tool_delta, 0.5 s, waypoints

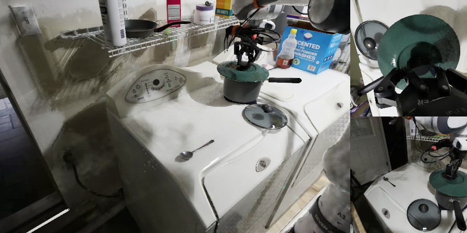R 331 387 972, 0 100 2, -60 -2 80, 54. Camera 567, 0 58 81, 100 -1 0

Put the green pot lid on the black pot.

R486500506502501501460
